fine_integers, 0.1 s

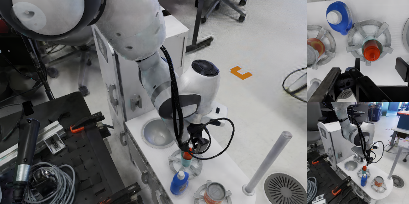R 608 2 158, 0 0 -100, 0 100 0, 62. Camera 300 -343 868, 29 60 -74, 90 -43 0
60798,210,15767,34,31398,72,6169

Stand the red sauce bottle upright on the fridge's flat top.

60962,75,13225,9,31401,73,6222
